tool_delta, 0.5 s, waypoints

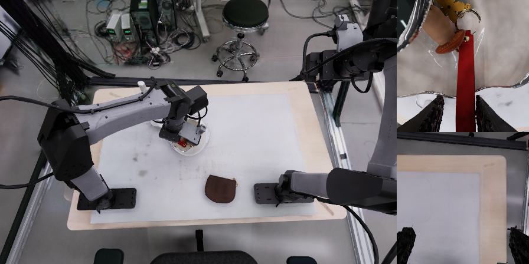R 323 422 356, -2 88 47, 100 1 3, 94. L -102 646 275, -17 98 6, -31 0 -95, 34. Camera 737, -1 92 40, 100 1 0

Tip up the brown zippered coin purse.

R500500500 L490507448499506500507
